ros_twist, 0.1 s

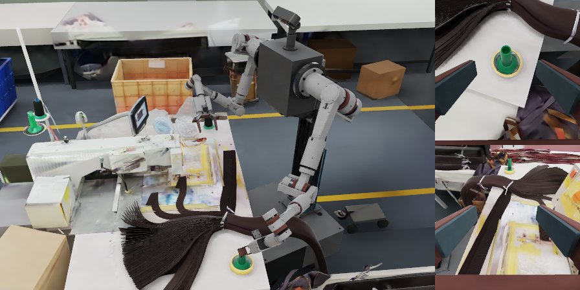R 413 -123 241, 17 83 -53, 98 -21 0, 77. L 563 557 138, 0 -57 -82, -100 3 -2, 77. Base. Camera 1102 1368 1277, -37 -74 -56, -90 44 0

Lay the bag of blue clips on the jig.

right_twist: {linear: {x: 0.000, y: 0.000, z: 0.000}, angular: {x: 0.00, y: 0.00, z: 0.00}}
right_gripper: {position: 0.078}
left_twist: {linear: {x: 0.003, y: 0.088, z: 0.058}, angular: {x: -0.01, y: -0.03, z: 0.02}}
left_gripper: {position: 0.078}
cmd_vel: {linear: {x: 0.000, y: 0.000}, angular: {z: 0.00}}
